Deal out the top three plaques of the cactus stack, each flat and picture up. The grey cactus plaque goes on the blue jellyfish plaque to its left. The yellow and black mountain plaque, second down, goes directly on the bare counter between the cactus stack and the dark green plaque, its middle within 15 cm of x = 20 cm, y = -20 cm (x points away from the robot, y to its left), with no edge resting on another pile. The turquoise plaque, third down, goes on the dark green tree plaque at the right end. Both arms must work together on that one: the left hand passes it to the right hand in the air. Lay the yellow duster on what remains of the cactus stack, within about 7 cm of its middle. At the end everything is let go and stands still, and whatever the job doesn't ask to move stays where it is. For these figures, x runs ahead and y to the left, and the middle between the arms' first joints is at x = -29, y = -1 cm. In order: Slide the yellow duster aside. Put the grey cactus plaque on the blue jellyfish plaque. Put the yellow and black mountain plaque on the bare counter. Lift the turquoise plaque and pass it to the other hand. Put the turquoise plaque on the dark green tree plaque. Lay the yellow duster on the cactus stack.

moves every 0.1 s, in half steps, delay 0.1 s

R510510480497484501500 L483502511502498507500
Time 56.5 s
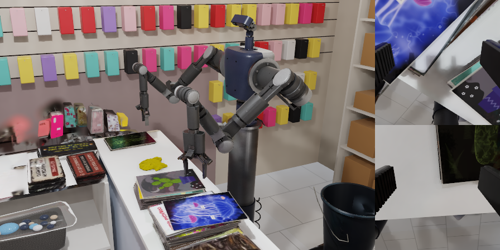C520 R433698782501600503466498594074e476665823 L510684583505600499411505546075e541661621

R520522460497470501500 L465500519503498514500
R534536434495450502494 L441500531507496520500
R544548412492434503494 L421502538508494524500
R551554406494430504491 L414502540509496527495
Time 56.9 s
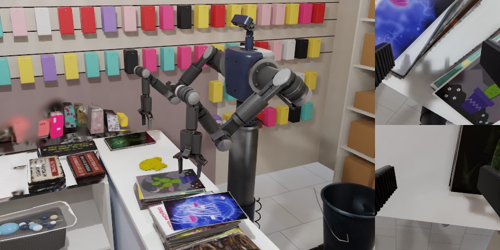C520 R438705770498600499435500576069e478667823 L499686588492600502409492541075e540660626

R551554406494430504495e510506497 L416502541509496527495e504506519
R551552406492430503493e504502495 L417502539510494525494e512514509
R549550412495430502495 L420504536508496524500
R544552418495440502494 L419504537507496526500
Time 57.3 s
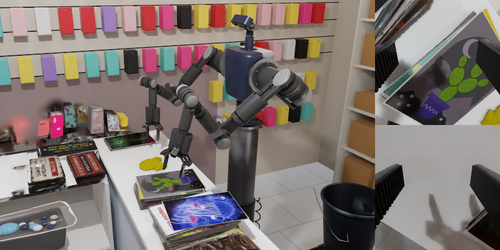C520 R449716751497600493405500532059e481670821 L480686595472596508411472536069e541662631

R538554424495450502500 L419506544507494526500e521524519
R521558452497474501500 L422508547510494525500e529534507
R508558473e508506497 L426510542508496524500
R503540475e501500492 L427510545507494526494
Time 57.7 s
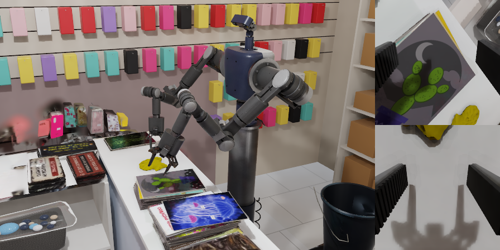C520 R453727740498599489400499510057e482671817 L463688603454588511416453528069e546667635

R497522473 L426510553509494527494e544542508
R497510464 L432514555509496527493e552546505
R498506461 L434514554506494528500
R495502436494500500500 L438512562507494531500
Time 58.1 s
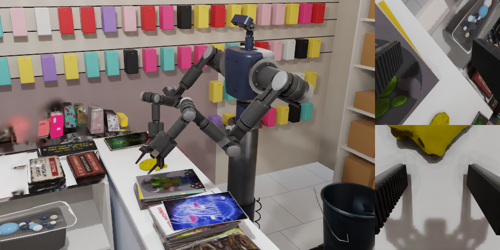C520 R453731735499599490401500510057e483671813 L446689613435575512427434520061e555675639

R493500414489500500500 L442510572511494532500e568546518
R492498405489500502500 L454512564510492534494e582550516
R495496402489500502500 L461514556508490535494
R495494402487500501500 L481510549506488534492
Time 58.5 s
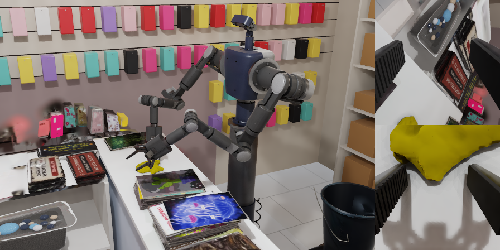C520 R451731717498598482401500510057e483671803 L434689624416554511447416510055e570684645

R493492401487500501500 L498504544505488536500e603538533
R496474438492500499500 L520502527503486536494e610534527
R502454473 L535504514502486533500
R498462493 L531504510502490522500
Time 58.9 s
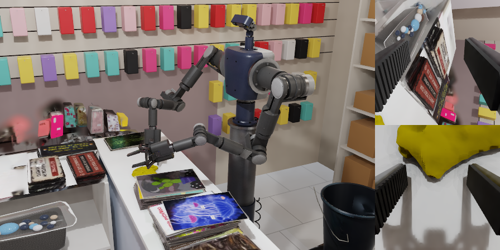C520 R450728705498597478400500510057e483669795 L435687629404528502472404503049e588690652

R497472497 L521506508502494511500
R499486497 L509500505500498506500e525508484
R497496497 L503498503e512508475
R499500497
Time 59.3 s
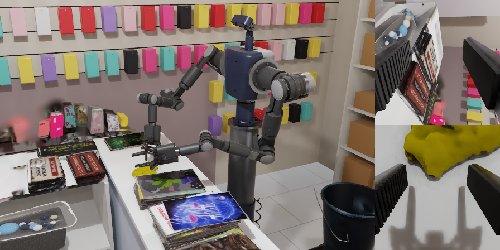C520 R450725705498597477400500509057e482668794 L438688630403523499477403502049e597691655

L499496502
R500498496 L499496502
R500498496 L499496504
L499496502
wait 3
R505476493497488507491 L524494499501494513494
R509454488494474515491 L546486496502486529494
R512422481491458524477 L598506501502482535489
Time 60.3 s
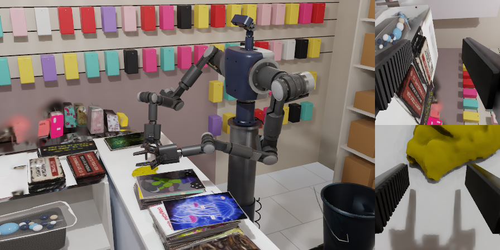C520 R451719703495596474400495501047e480667794 L442684629401510495490401502042e606691657

R516400474490446531484 L637518506501482537493e649482553
R518416443489442534480 L655534508500486528491e654474535
R520442415487444534492 L655538510500492517500
R526470394489446530488 L654538508498500512494
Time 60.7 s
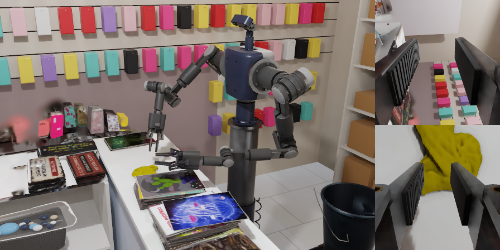C520 R454703692486592463412471462020e476662793 L471685630402486484514401503032e633687662

R527486380491448529494 L654540508498508510500
R528494376491450529491 L651546509499526504495
R529492374489450528495 L649552508497542497500
R532496377489450528494 L650542511494554493500
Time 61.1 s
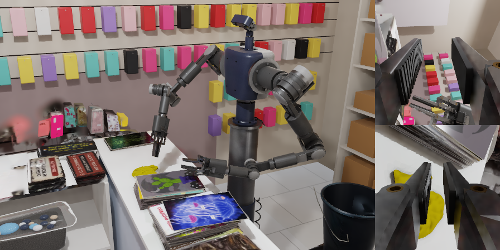C520 R460700665484585449441450436007e477658783 L502692631402480500520402499026e659679642

R534496378492450527500 L652534516495560490500
R544512384493452525496 L606572513492552477500
R556524389491456524500 L558614510486542469500
R553540413494470517500 L516590504490522477500e482484429
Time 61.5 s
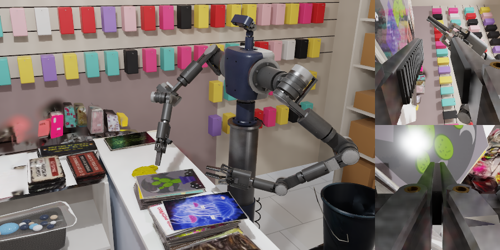C520 R466702640487577438479437425000e480655773 L525706633406494535505400497026e673667606

R544546431498480510500 L490558498491506484500e485504483
R531544454500490504500e519494467 L488524498497500492500
R520538469 L496504499
R508530486 L498498499
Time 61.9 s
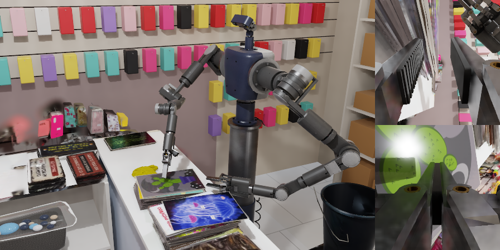C520 R473711630489576436488436424000e485655766 L524714633407503538497400501026e671666599

R504520495
R502514501 Le502504516
R499512502 Le504506519
R500508500
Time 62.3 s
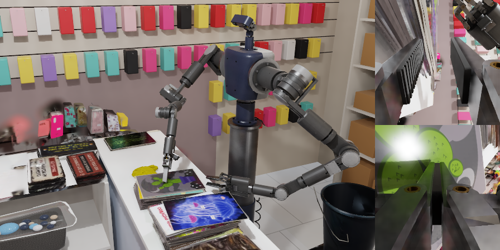C520 R473714629489576436488435425000e486655765 L523714634408503538497400501026e671666599

hold
hold
hold
hold
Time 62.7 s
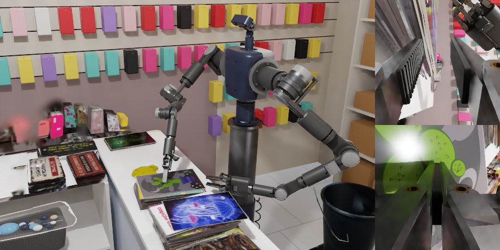C520 R473714629489576436488435425000e487655765 L523714634408503538497400501026e671667600

hold
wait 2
R500502500
R500504500
R500504500
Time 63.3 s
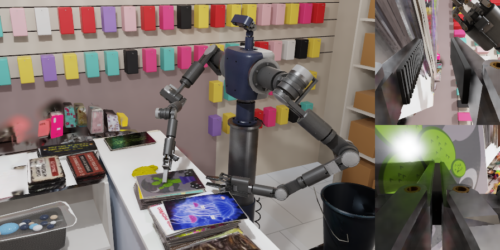C520 R473714629489576436488435425000e487656765 L523714634408503538497400501026e671667600

R500500500
R500500500
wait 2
R502504501 L500502500
R502506501
R507506503 L494502498
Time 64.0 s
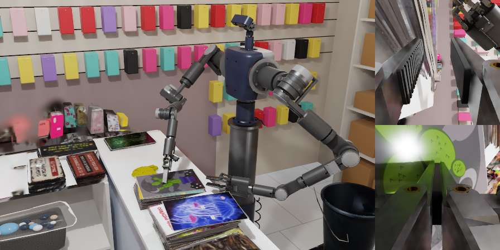C520 R473714629489576436488435425000e487656765 L524714634408503538497400501026e671667601

R512504507 L488502498
R531502514 L492500499e498508512
R545502522 Le502506516
R551504524
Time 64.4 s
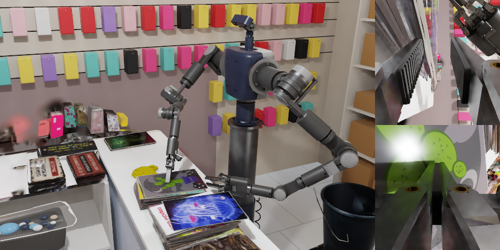C520 R479714631489576436488435425000e487658767 L522714634408503538497400501026e670668601

R551502524e497512520
R538502517e494506515
R522504510
R509504505 L506500500
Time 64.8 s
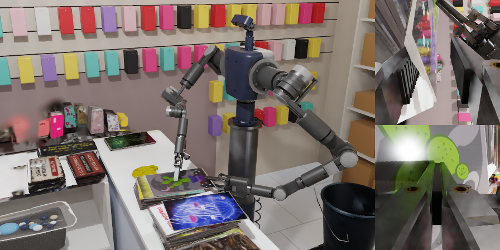C520 R487714634489576435488435425000e487660769 L522714633408503538497400501026e670668602

R503502503 L512500502
L507502503e509500516
Le505502515
hold
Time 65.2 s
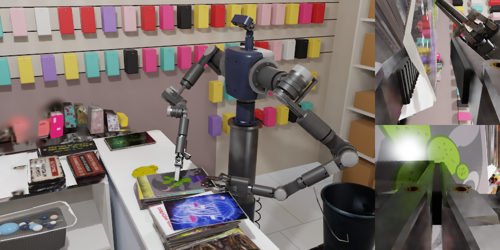C520 R487714634489576435488435425000e488660769 L523714634408503538498400501026e671668604

hold
hold
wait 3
R491468518 L500500500500500500486
R480434535 L500498500500500500486
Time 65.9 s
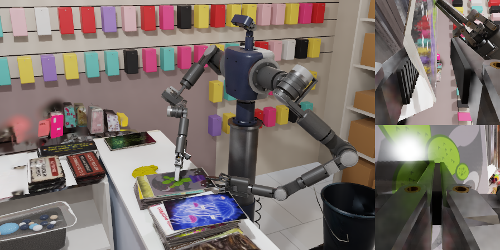C520 R487714637490577437488436424000e485659772 L523714634408503538498400501021e671668604

R454416557 L500500500500500500479
R438410573 L500500500500500500490
R428416582 Le503504514
R428422582 Le502504516
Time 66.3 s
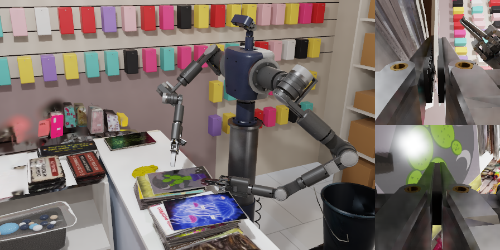C520 R479697651491577437488436424000e476655780 L523714634408503539497400501003e671668605

R443446559 L501488492502498507500
R460464538 L502476490504500512497
R480484518 L502476490505500510497
R492494505 L501480492503500508497
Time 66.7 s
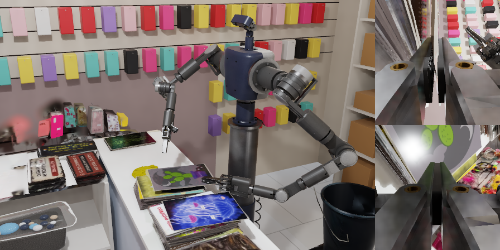C520 R470689660490577437488436424000e469651788 L524711632408497538503400498003e671669606

L500490496
hold
hold
hold
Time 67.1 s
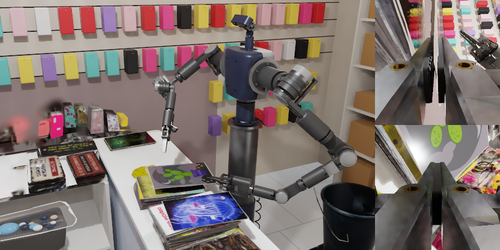C520 R470689660490577437488436424000e469651789 L524710631408495538505400498003e671669607

hold
hold
hold
hold
L508482495500500504497
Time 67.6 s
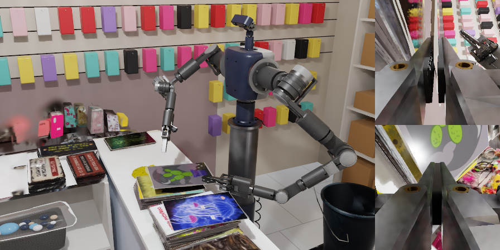C520 R470689660490577437488436424000e469651789 L524710632408495538505400498003e671669607

L518466488503500508497
L531452469505500510497
L541442456505500510497
L542454424501498503497
